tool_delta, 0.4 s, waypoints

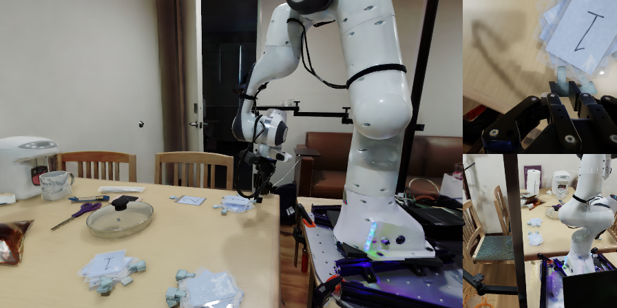R 109 380 852, -18 98 -7, -26 2 97, 20. Camera 417, 0 23 97, 100 -1 0

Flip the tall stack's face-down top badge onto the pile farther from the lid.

R501500497500500500540
